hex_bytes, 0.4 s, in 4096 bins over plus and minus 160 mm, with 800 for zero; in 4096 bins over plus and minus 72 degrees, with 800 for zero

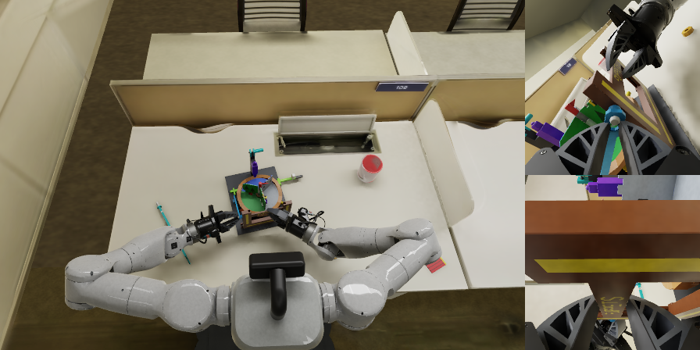R 37 1138 465, -86 0 51, 0 100 0, 24. L -85 1142 452, 88 19 43, 19 70 -69, 18. Camera 1272, 1 87 48, 100 -1 0

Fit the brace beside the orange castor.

800800800800800800FFF80580E8087FF8007D9FFF
